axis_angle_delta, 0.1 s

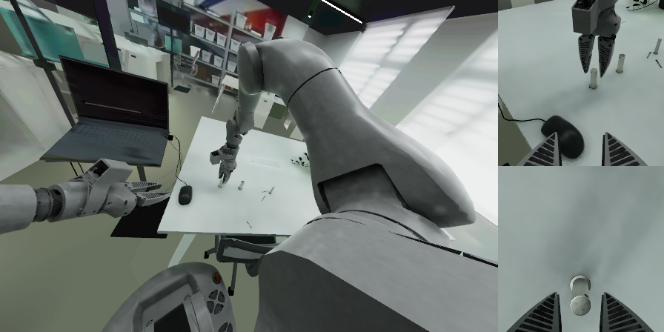R 509 -359 64, 0 -1 -100, 100 -3 0, 40. L 415 -48 206, 33 -75 -57, -91 -41 0, 41. Base. Head -38 45. Camera 51 -15 659, 53 -59 -61, -53 -79 31

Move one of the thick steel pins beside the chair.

right position: 0.0 0.0 -0.5; gripper: 3.8
left gripper: 4.2
base: 0.0 0.0 0.0
